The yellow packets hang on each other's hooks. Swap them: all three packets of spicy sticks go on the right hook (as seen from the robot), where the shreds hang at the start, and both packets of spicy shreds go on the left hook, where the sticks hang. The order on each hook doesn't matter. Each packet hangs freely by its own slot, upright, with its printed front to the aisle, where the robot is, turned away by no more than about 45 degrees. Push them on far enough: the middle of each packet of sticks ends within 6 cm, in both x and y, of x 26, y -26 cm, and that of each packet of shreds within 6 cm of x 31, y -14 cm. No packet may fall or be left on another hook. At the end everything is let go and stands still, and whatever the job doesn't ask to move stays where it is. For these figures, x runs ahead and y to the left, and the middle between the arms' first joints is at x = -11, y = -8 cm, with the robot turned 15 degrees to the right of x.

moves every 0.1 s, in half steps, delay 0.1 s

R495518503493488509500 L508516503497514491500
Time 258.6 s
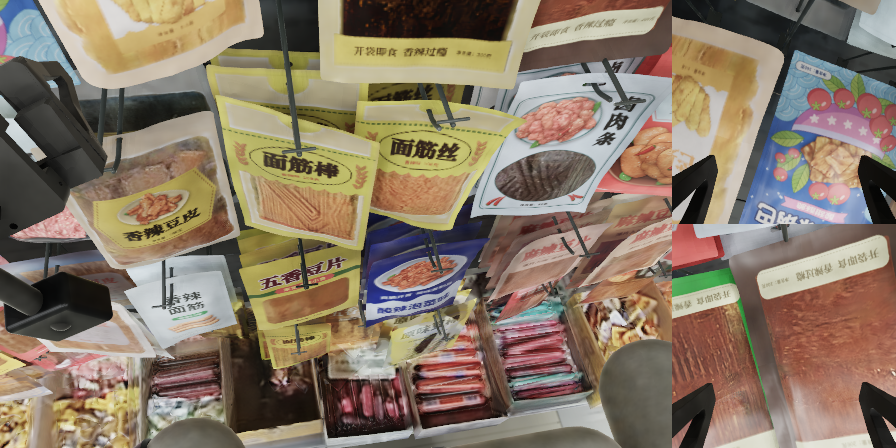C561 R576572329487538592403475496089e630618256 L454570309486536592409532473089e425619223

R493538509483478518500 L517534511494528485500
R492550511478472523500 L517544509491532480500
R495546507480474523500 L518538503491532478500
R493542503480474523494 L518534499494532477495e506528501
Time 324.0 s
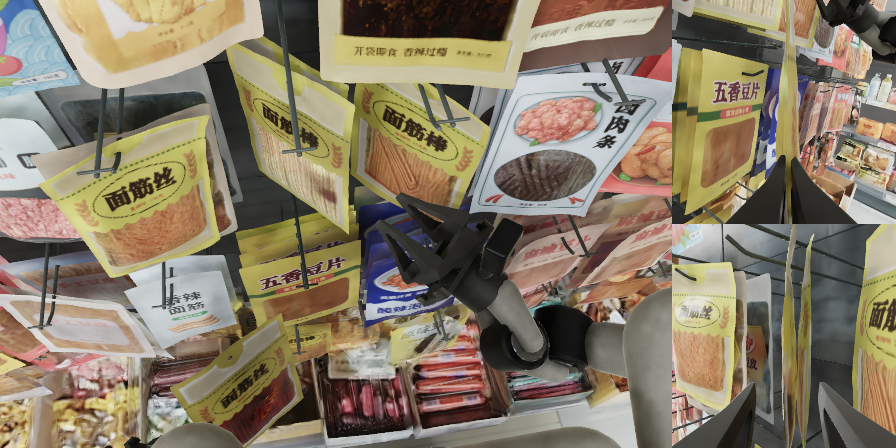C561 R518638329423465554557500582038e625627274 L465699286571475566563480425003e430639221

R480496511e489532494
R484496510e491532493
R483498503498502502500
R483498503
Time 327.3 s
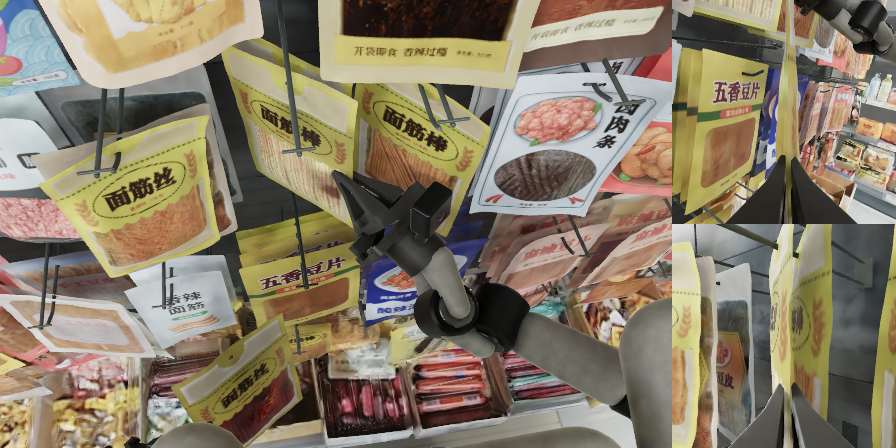C561 R504637341429465561565500576004e611653269 L465699286571475566563480425003e430639221

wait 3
R503496482496496501496
R504492464489492502496
R509492455482484501496
R512494451476478500496
R512494451474478496496e560380554
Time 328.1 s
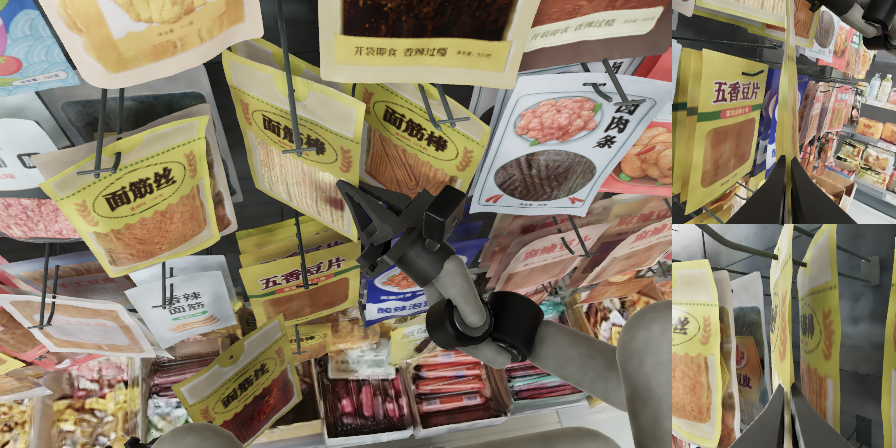C561 R506635334424470558558510581003e617644270 L465699286571475566563480425003e430639221

R513488456474480496496
R514480464475488494496
R514478466473492494496
R512476465473494494496
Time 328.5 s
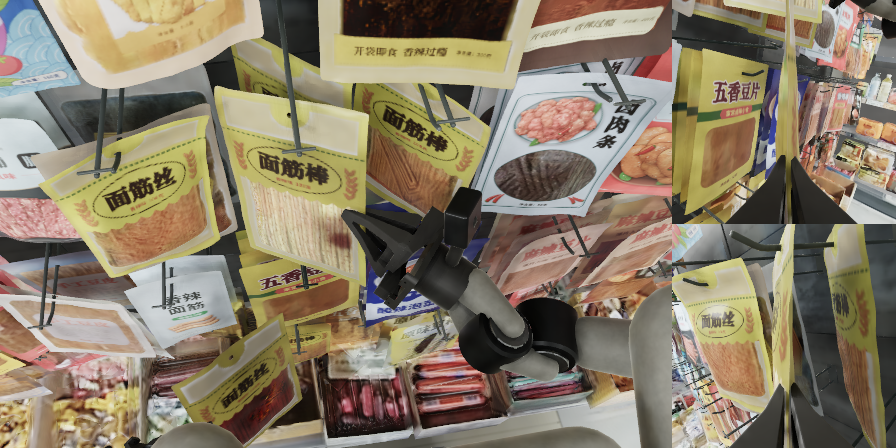C561 R507633325417482553549525584003e624623278 L465699286571475566563480425003e430639221

R513476468473496494496
R511474471474496496496
R512476476478494499496
R511478481482492501496
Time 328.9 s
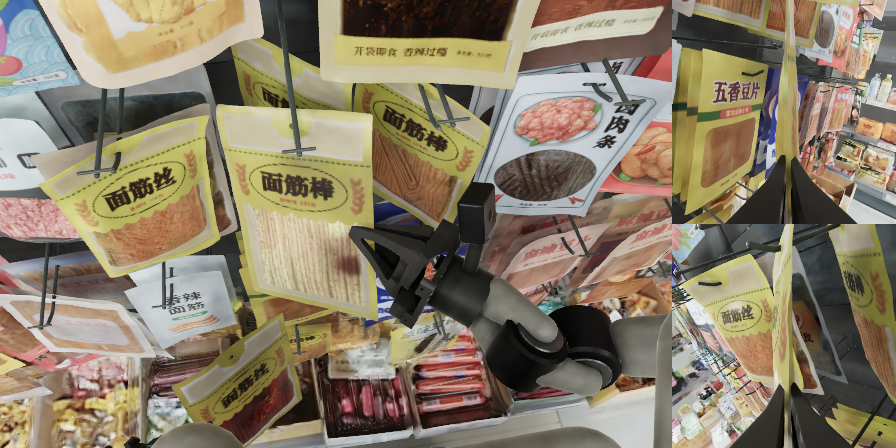C561 R509630318415496552546542578003e624601280 L465699286571475566563480425003e430639221

R510480485484490501497
R510480485488494502497
R508482485492496501496
R507482483
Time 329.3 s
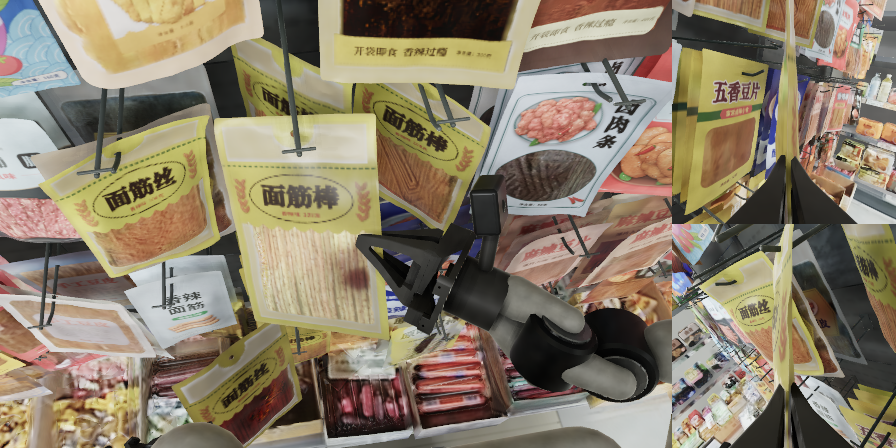C561 R510626313412501547541552575003e624587275 L465699286571475566563480425003e430639221

R507484483498500500496
R507488479
R508490477
R508496463
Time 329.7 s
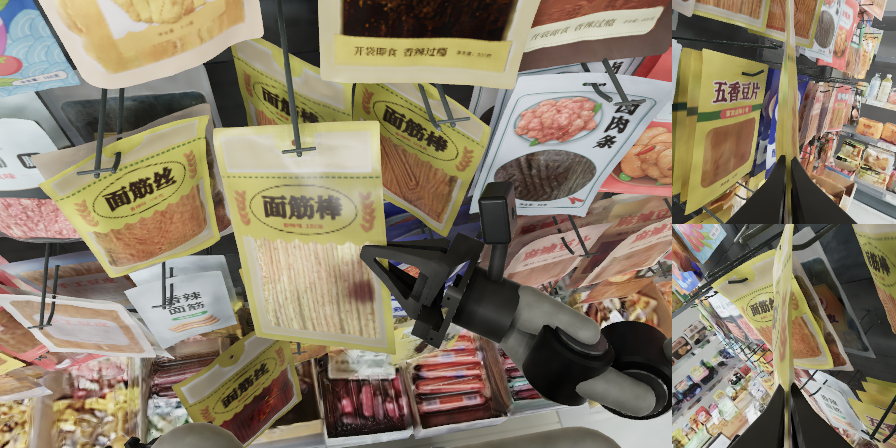C561 R511624309411502546540553574003e623581271 L465699286571475566563480425003e430639221

R510498449
R532504465508500503496
R551508484513496506496
R569518509515498506496
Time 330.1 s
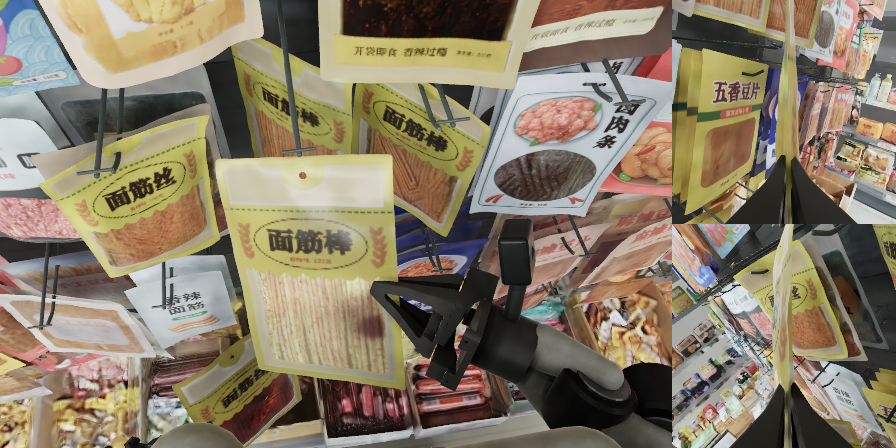C561 R514624300410498544537552577003e623577265 L465699286571475566563480425003e430639221

R574520520515500506496
R564518518513500506496
R565512524514502502496
R569508527514506500496
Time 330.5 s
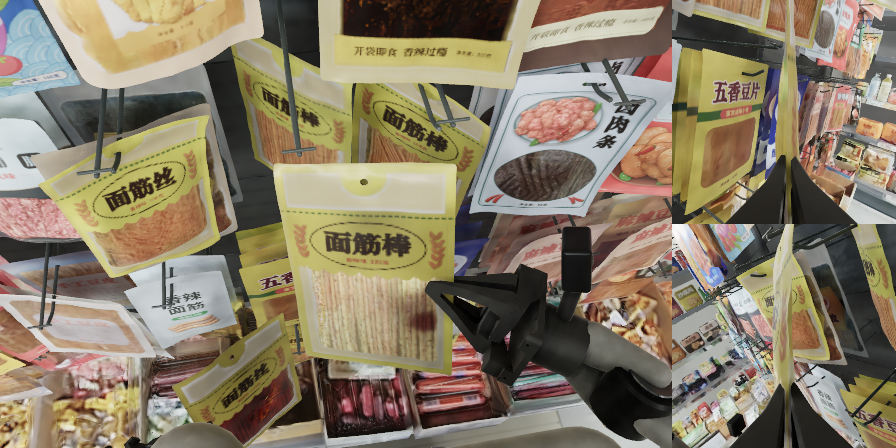C561 R527628303409490541533544584003e624575256 L465699286571475566563480425003e430639221

R568504529514508500497
R544504517508506501497
R534502516506506501496
R534498517508504501497
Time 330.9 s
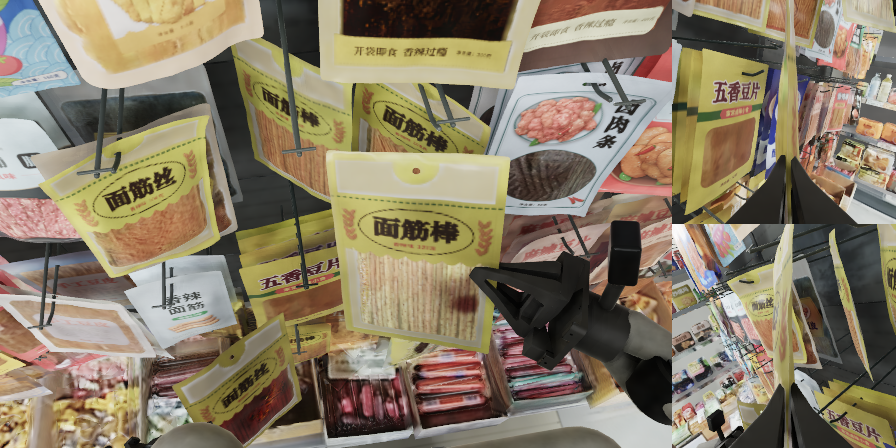C561 R538629307410486542535537586003e624574252 L465699286571475566563480425003e430639221

R537500522508504501496
R530504517506504501496
R520502511
R510498512
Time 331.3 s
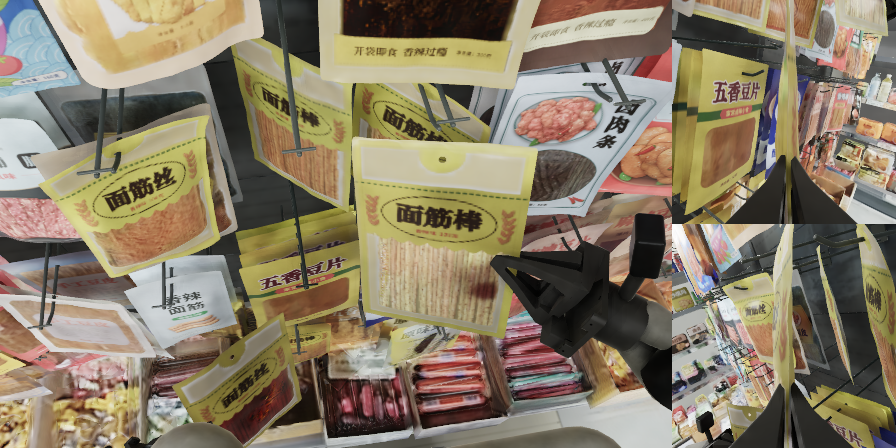C561 R543629310411484543536533587003e624574252 L465699286571475566563480425003e430639221

R504496515
R501498516
R500498514
R500500514
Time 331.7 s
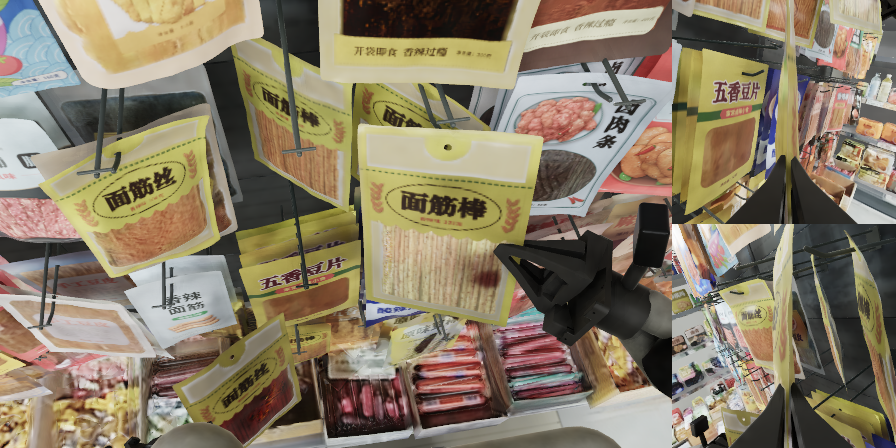C561 R544628313411483543536532587003e624574253 L465699286571475566563480425003e430639221

R500500510
R501500506
hold
hold
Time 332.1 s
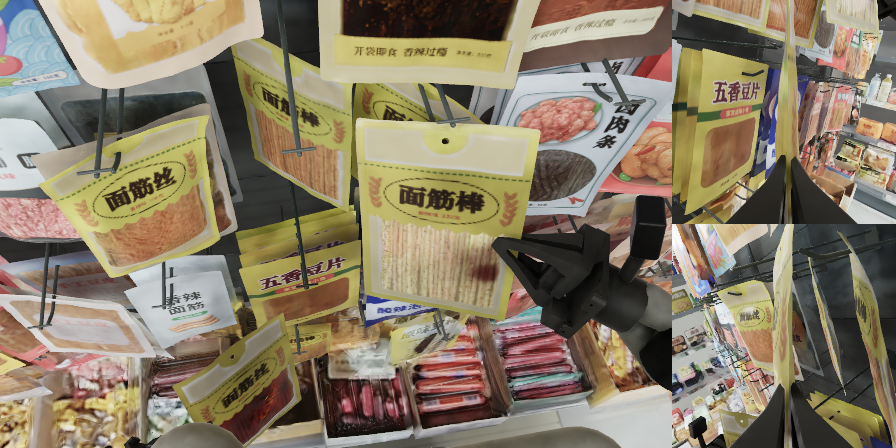C561 R544628314411483543536532587003e624574254 L465699286571475566563480425003e430639221

hold
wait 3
R501504504
R502508511500498498497
R502510512499496496497
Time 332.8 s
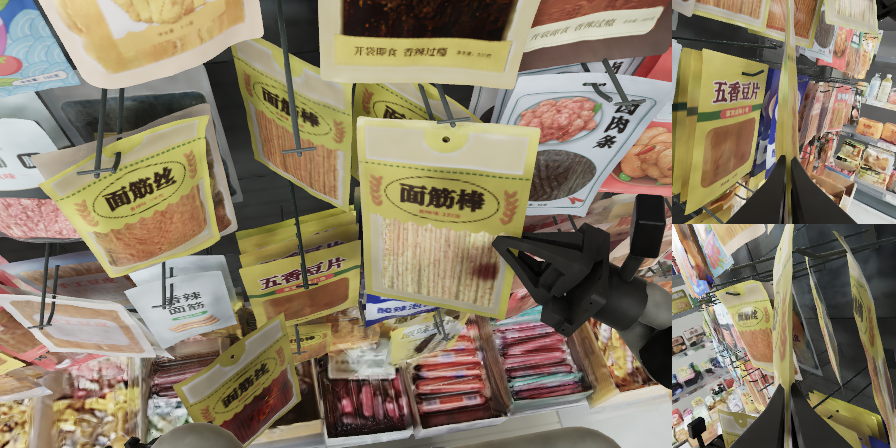C561 R544629315411484543537533587003e624574254 L465699286571475566563480425003e430639221

R500504510
R498500510
R499498506
hold
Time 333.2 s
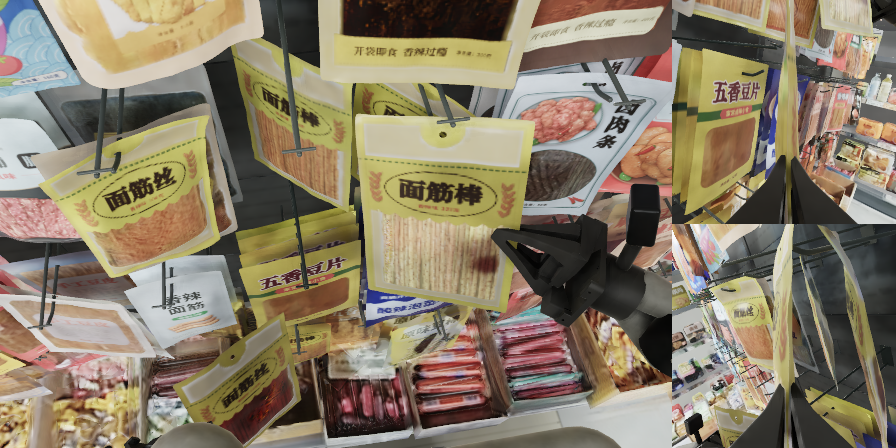C561 R544630318411485542536533587003e625575256 L465699286571475566563480425003e430639221

hold
hold
R497502506500498502496
R496502512499496504497
R496500515
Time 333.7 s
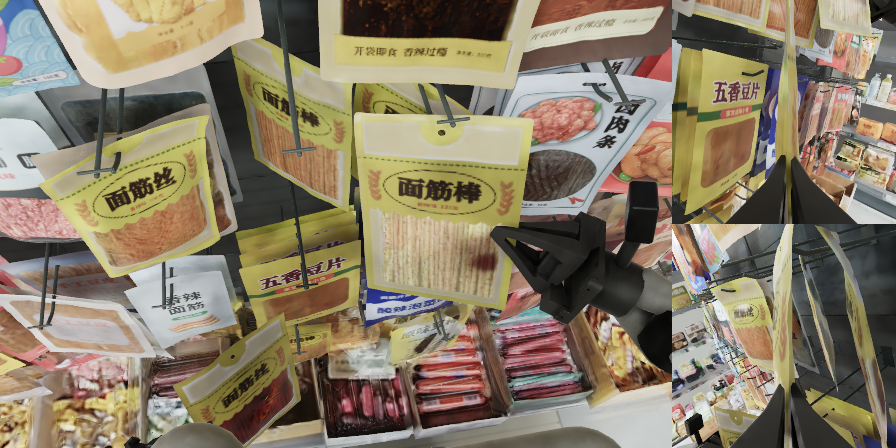C561 R544630319410485541535533588003e625575257 L465699286571475566563480425003e430639221

R498502514
R498502514
R496504514
R496506510
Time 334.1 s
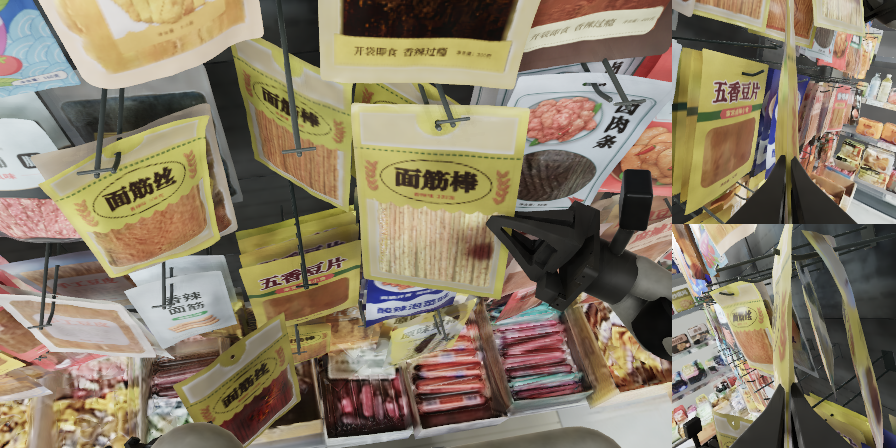C561 R543630321410484540533533588003e625576260 L465699286571475566563480425003e430639221

R496508510
R498508512502502500497
R498506510
R499504506
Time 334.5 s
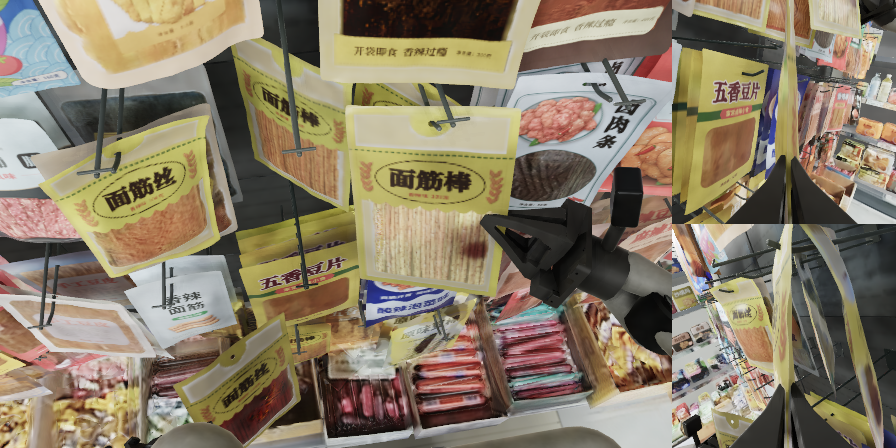C561 R542631323409484539532533589003e625577263 L465699286571475566563480425003e430639221

R501500504
R501500504
R501500504
R501500504
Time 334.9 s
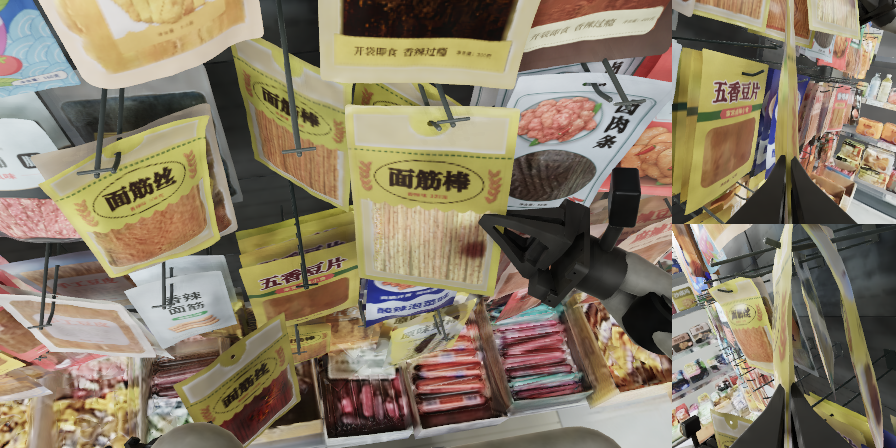C561 R542632323410483539532533589003e625578264 L465699286571475566563480425003e430639221

hold
hold
hold
hold
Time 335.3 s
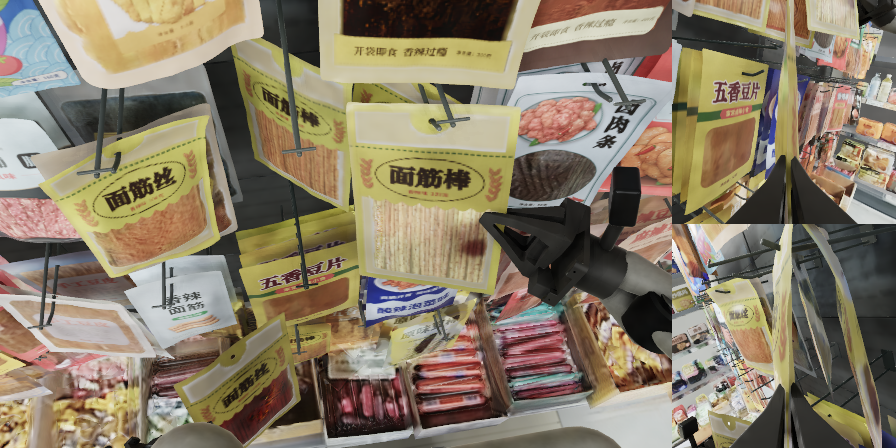C561 R542632323410483540533533588003e625579265 L465699286571475566563480425003e430639221

hold
R497506508512510500497
R493512517523522498497
R483518516521524497497
R481516517522524499497
R483516520522524499497
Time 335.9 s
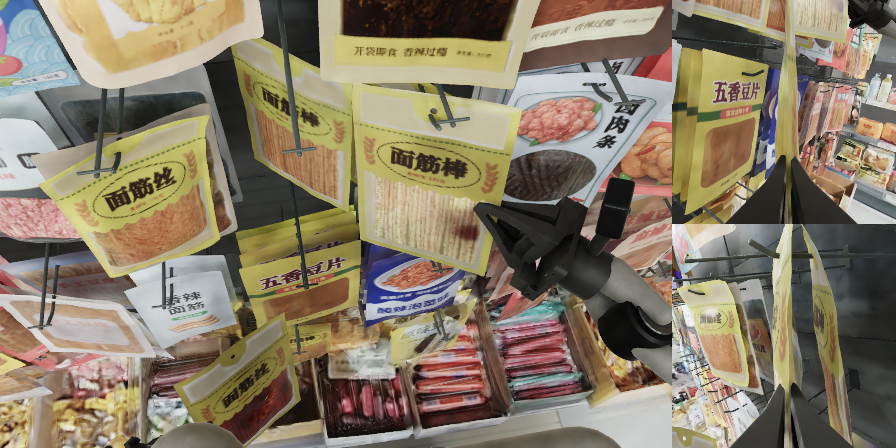C561 R541633328417478551548518586003e624585274 L465699286571475566563480425003e430639221

R482512525520526499497e510574524
R483510530516522501497e542598476
R494520527510522502496e552616454
R496522536508516499496e538608462
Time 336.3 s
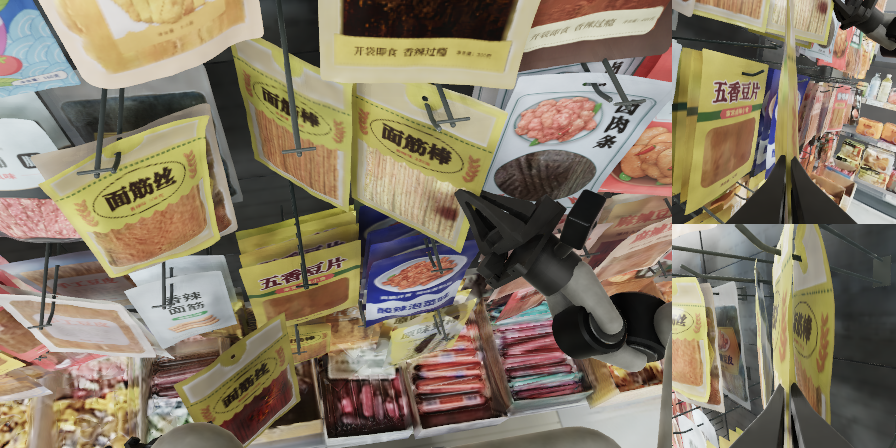C561 R538635334425470560561506579003e625599279 L465699286571475566563480425003e430639221

R494524540508512499496e520592479
R491524533504508499496e505570493
R490522525498504502496
R494510513498502502514
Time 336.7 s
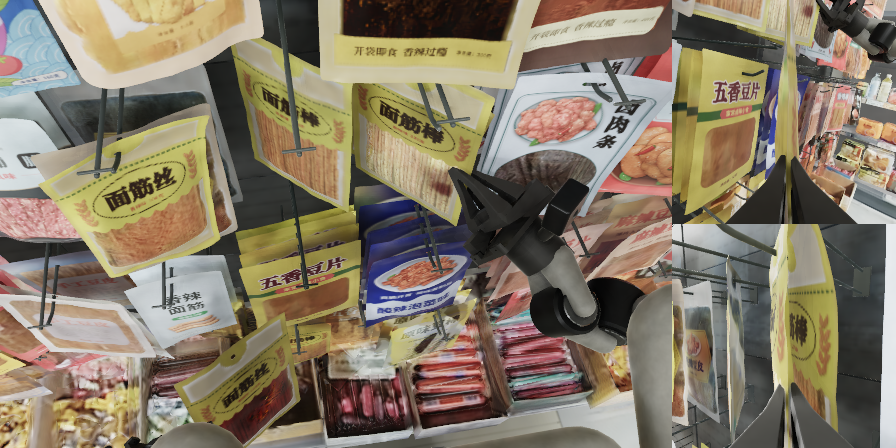C561 R537636341430465563566502575003e628613276 L465699286571475566563480425003e430639221

R497504508
R498504500
R498502500500498498492
R498502500500498498491
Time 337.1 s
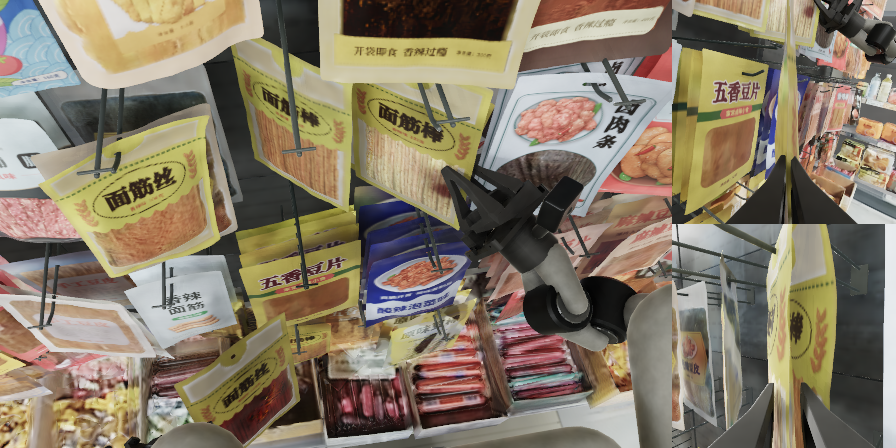C561 R536637343431465563567502574013e628615276 L465699286571475566563480425003e430639221

R498504500
hold
hold
hold
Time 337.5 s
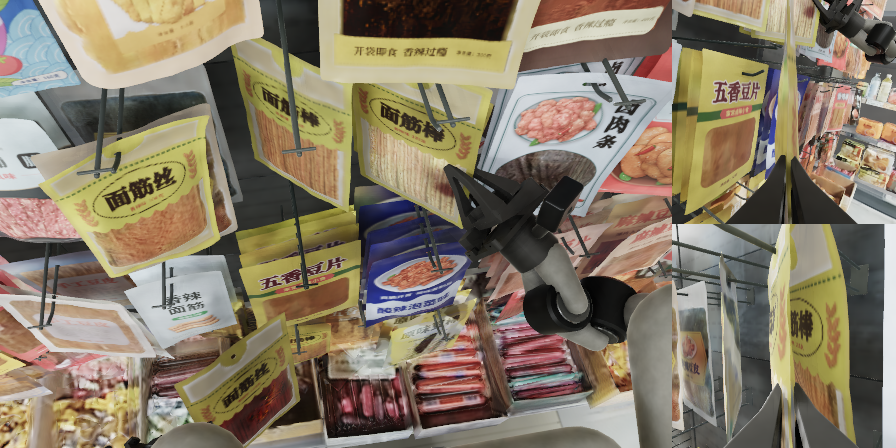C561 R536637343431465563567502574006e628615277 L465699286571475566563480425003e430639221

R500502500498500498509
R500502500498500498509
R500500500500500500506
hold
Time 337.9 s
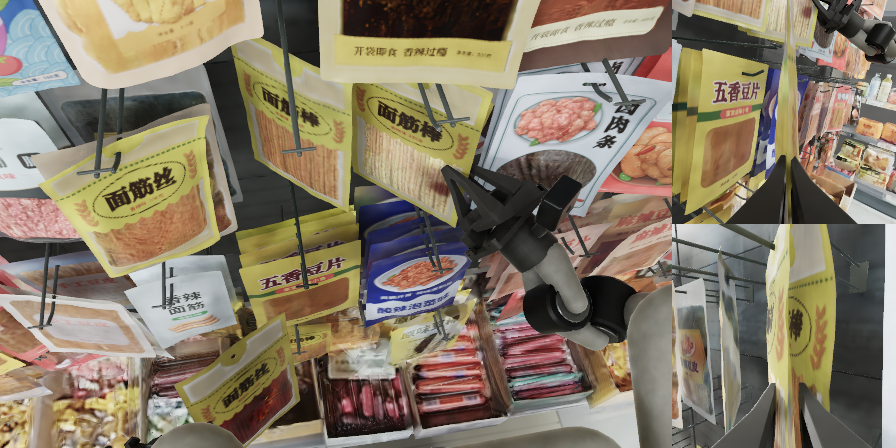C561 R536637343431465563567502574014e628615277 L465699286571475566563480425003e430639221

hold
hold
R505498493500500500507
R512498486500500500507
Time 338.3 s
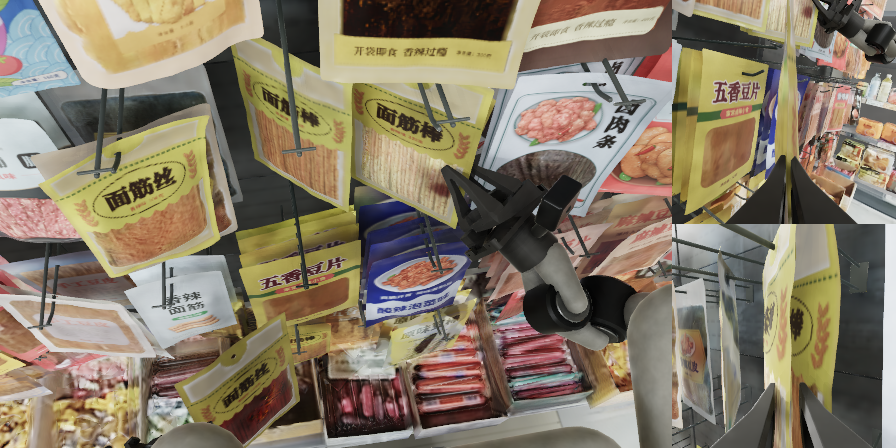C561 R537637343431466564567502574016e628614276 L465699286571475566563480425003e430639221

R526502476
R531500469
R532506463498498500500
R528506462500496500500
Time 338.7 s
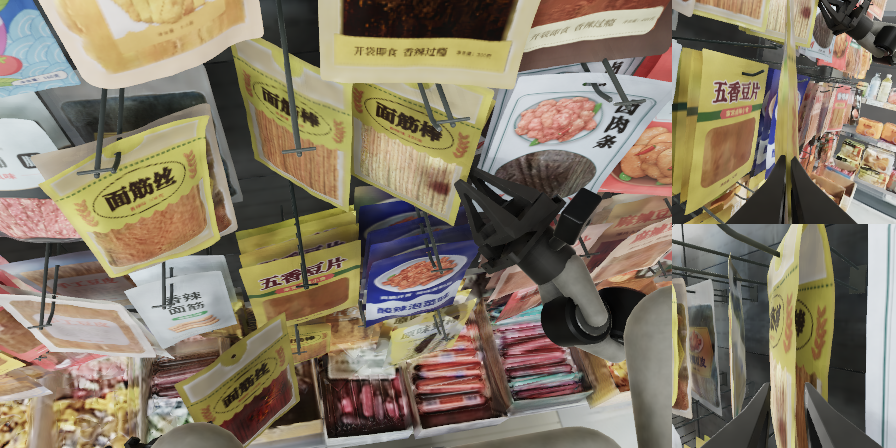C561 R542637337429466562566501576020e630610274 L465699286571475566563480425003e430639221

R504510450502486500517
R482518436502476500517
R478516448502478500510
R461506476500492500500
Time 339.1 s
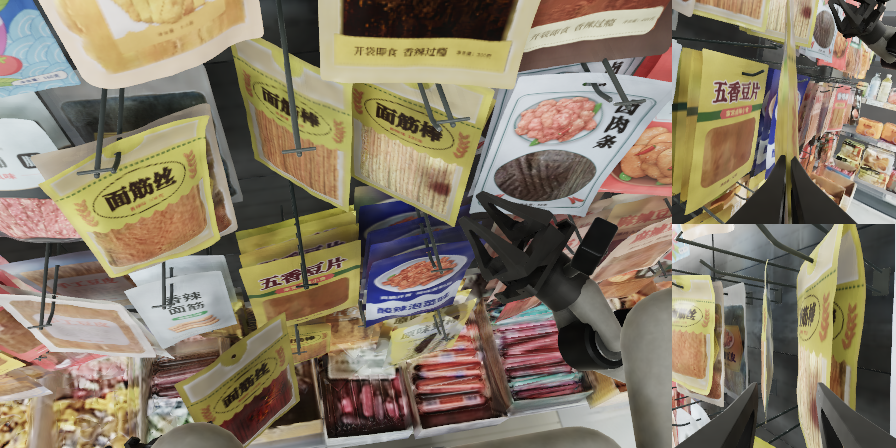C561 R541639329424464554558500582036e630609273 L465699286571475566563480425003e430639221

R438498492
R442492497
R446494506499506504500
R439496515500510502500
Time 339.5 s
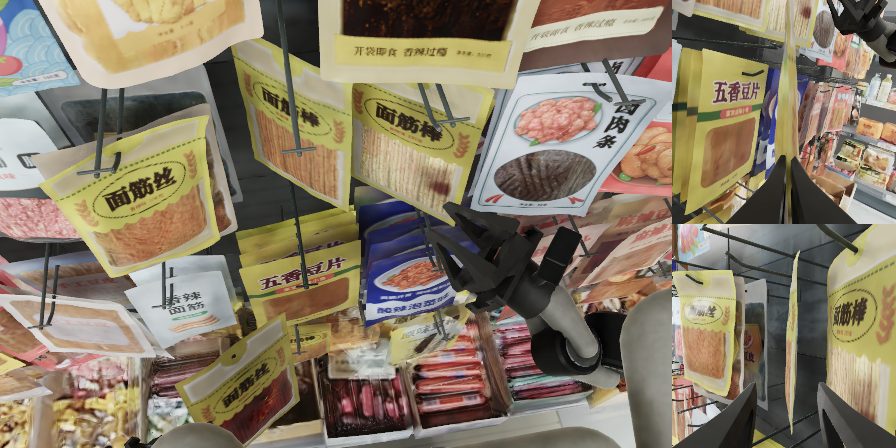C561 R531639327422465552556498583037e629616273 L465699286571475566563480425003e430639221

R445490514499508504500
R457490528499512504500
R462498538500514502500
R464494537499512506500
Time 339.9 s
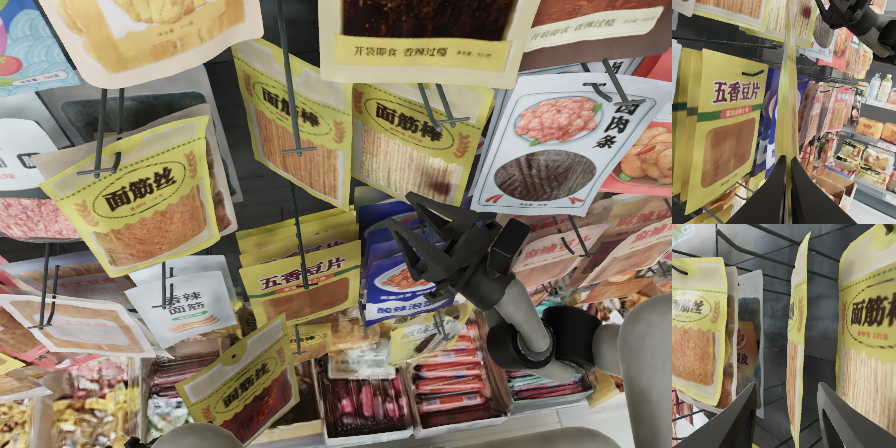C561 R520639331425466557561498579037e626628272 L465699286571475566563480425003e430639221

R480494521499508504500
R487498520500508502500
R485500520500508500500
R482496522502506502500
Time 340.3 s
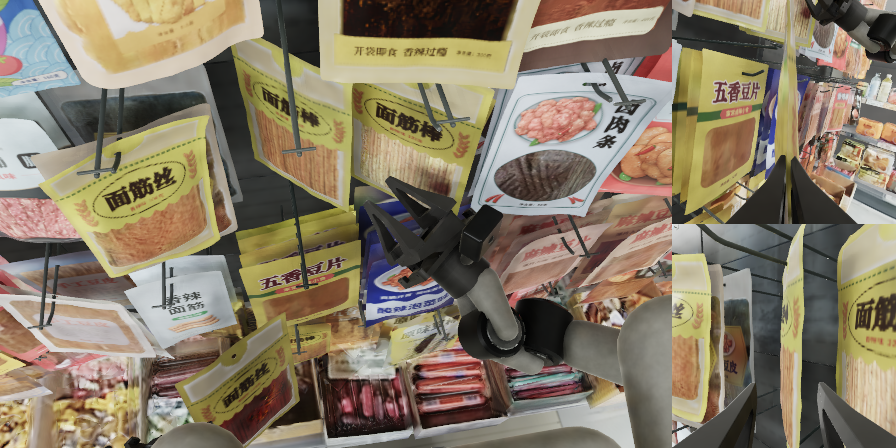C561 R515638335428465560564500577037e622638271 L465699286571475566563480425003e430639221

R487498520500506500500
R489500517e480536483
R492496513502506502500e479540476
R487498506
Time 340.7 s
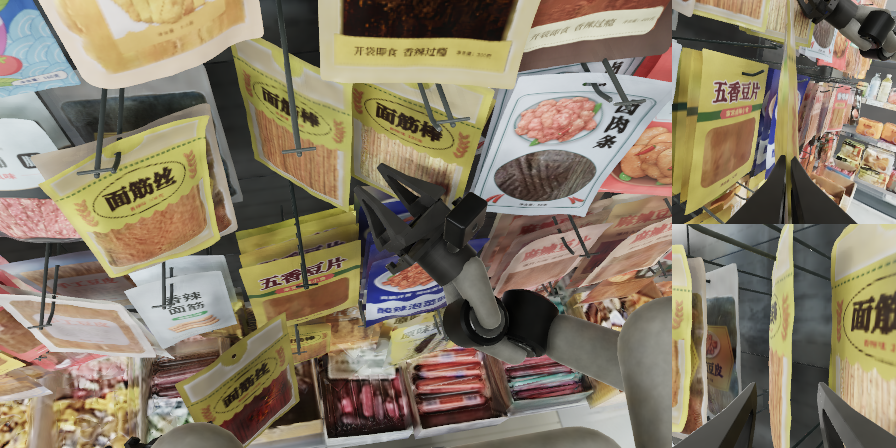C561 R513638340431465563568499573037e618644270 L465699286571475566563480425003e430639221

R487500506
R489500508500502500500
R491500505e485526481
R494500499e489522480
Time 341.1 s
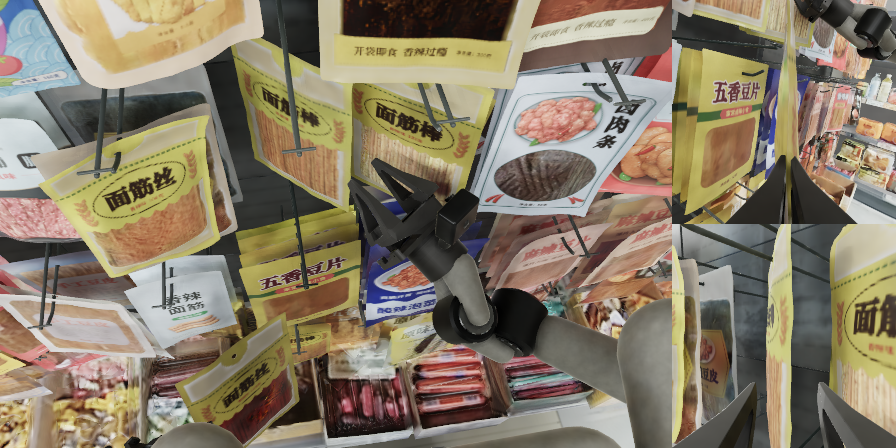C561 R511638341433464565569500572037e615649269 L465699286571475566563480425003e430639221

hold
hold
R498496498
R498496498
hold
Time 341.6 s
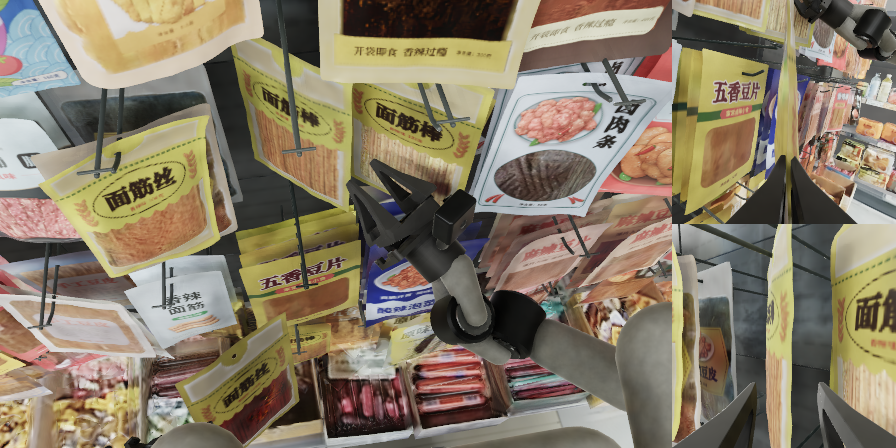C561 R511638341433465565570500572037e614651267 L465699286571475566563480425003e430639221

hold
hold
R484500512
R474498522500496500500
R478498521
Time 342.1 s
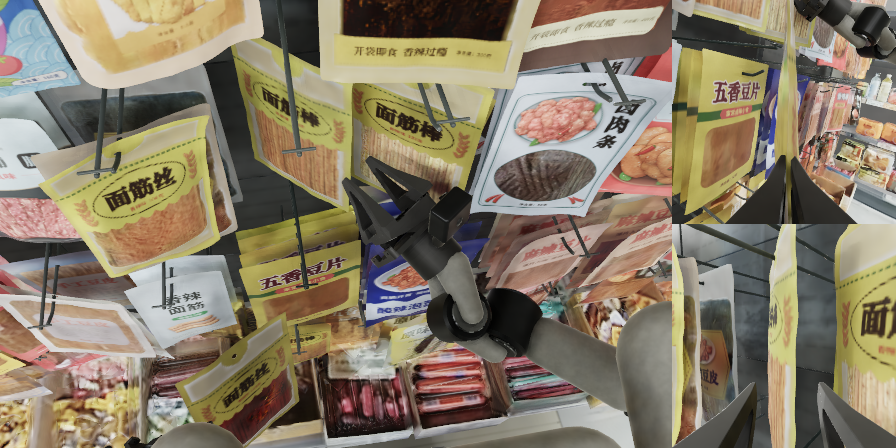C561 R508638343432464564569500573037e612653267 L465699286571475566563480425003e430639221

R481498517498496502500e473528490
R480502513e470534483
R488502514497498504500
R490502511
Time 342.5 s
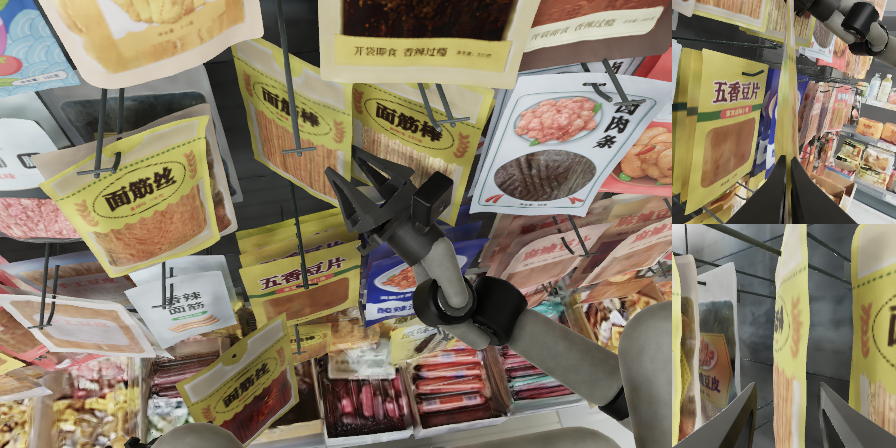C561 R505637345431464562567501575037e607657267 L465699286571475566563480425003e430639221

R491502505495494503485
R490498498493490507485e489510492
R490500496491490507492e489512490
R494502499491490509490
